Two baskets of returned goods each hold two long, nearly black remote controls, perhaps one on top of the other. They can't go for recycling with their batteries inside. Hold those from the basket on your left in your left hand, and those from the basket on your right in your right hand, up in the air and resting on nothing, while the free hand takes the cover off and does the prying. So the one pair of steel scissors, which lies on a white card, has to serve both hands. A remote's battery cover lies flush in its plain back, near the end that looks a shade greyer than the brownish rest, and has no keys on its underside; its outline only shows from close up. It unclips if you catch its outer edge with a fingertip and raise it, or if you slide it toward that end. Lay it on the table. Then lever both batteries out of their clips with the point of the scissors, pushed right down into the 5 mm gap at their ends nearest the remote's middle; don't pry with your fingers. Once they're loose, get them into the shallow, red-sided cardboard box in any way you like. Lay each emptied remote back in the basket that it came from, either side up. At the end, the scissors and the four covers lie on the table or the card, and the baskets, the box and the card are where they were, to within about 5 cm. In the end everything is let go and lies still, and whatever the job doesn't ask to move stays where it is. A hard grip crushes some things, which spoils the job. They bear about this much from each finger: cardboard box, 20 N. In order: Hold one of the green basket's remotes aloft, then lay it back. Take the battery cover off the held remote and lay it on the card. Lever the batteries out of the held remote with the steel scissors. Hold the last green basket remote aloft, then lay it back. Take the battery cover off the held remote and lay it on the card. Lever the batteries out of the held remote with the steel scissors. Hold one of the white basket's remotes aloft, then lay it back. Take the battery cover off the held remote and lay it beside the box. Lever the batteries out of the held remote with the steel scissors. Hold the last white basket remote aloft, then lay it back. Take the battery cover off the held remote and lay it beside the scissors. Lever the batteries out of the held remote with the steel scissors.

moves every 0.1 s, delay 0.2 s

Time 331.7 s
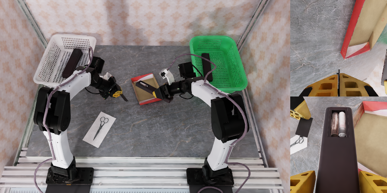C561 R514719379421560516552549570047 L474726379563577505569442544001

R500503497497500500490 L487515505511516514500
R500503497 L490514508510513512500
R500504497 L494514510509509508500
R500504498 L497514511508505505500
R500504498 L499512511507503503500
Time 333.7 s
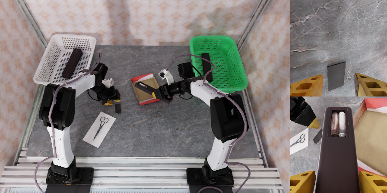C561 R514719378421560515552550569047 L465740373542591498590459512036

L475483456502515514500
L473490454501516515500
L475493457501514514500
L475491460502515514500
L475492460503516515500
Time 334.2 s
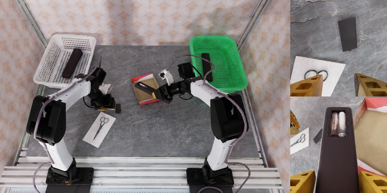C561 R514719378421560514551551569047 L457733357526597497596474491036

L476493462502514513500
L476492463502514513500
L476492467502512513500
L478493467502512512500
L480494471501510511500
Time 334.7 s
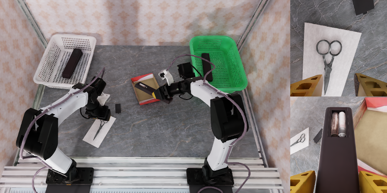C561 R514719378421560514551551569047 L452733346513599498596487475036

L483499478500507508500
L486503485499504506500
L489505489499503505500
L493504493500503503500
L495504496502502502500
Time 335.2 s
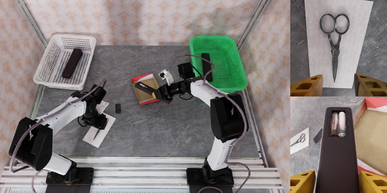C561 R514719378421560514551551569047 L447734338504600498594496466036

L496504497502502502500
L496504498503502502500
L498502500503502501500
L498500501503501501500
L498497502
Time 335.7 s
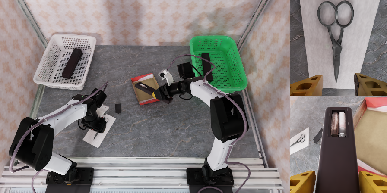C561 R514719378421560514551551569047 L446737336501600497593498464036

L498496502
L498496501
L498496500
L498496500
L498497499
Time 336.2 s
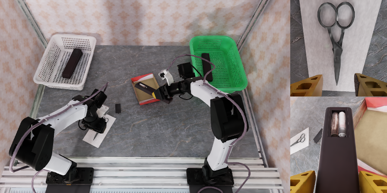C561 R514719378421560514551551569047 L445738336501600499593499464036

L499498499
hold
hold
hold
hold
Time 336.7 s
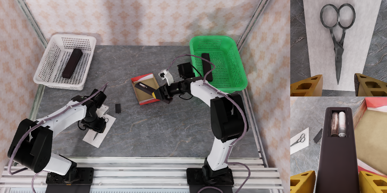C561 R514719378421560514551551569047 L445737337500600500593500464036

hold
L499502499
L499503499499501500500
L498508499
L497512499499502500500
L498514501
L499515504
L501511506
L501512506
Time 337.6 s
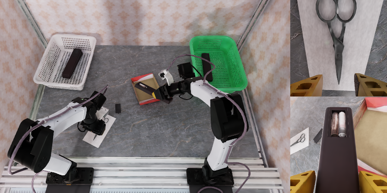C561 R514719378421560514551551569047 L444740335500600499592500461036

L501512506
L500512505
L499513504
L500513505
L500512505
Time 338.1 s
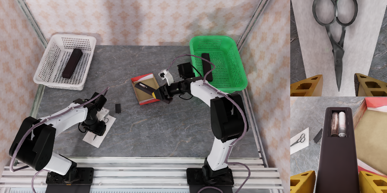C561 R514719378421560514551551569047 L444742335500600499592500461036

L500510505
L500508505
L500507504
L500506503
L499506503
